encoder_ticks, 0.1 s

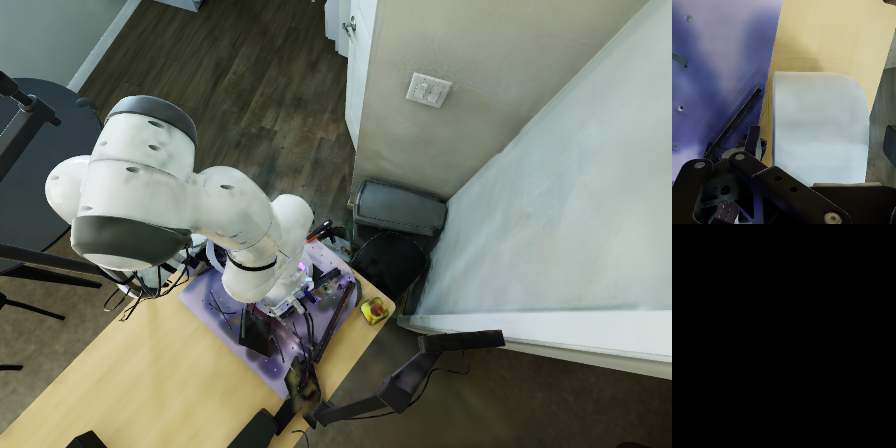R joints 99 3 28 -166 29 171 87, -195 282 36, -13 -2 -99, -19 98 0, 88. Camera -20 -206 1028, 22 18 -96, 64 -77 0
3172,2086,2365,157,2382,3995,3043,88

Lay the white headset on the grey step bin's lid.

3174,2110,2361,162,2373,4015,3047,88
